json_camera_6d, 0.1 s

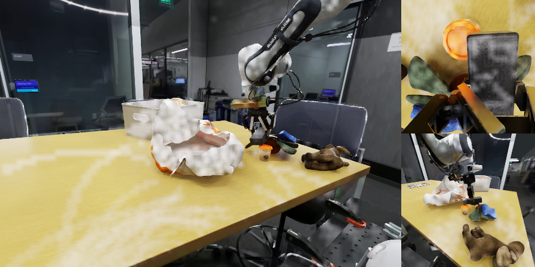R 248 9 819, 22 93 31, -80 -2 60, 49. Camera 296, 4 -96 -26
{"arm": {"position": [0.248, 0.009, 0.819], "rotation": [-0.565, 0.376, -0.735, -0.797, -0.016, 0.604], "gripper": 0.049}}

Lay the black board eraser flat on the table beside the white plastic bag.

{"arm": {"position": [0.248, -0.048, 0.802], "rotation": [-0.564, 0.368, -0.739, -0.797, -0.009, 0.604], "gripper": 0.009}}
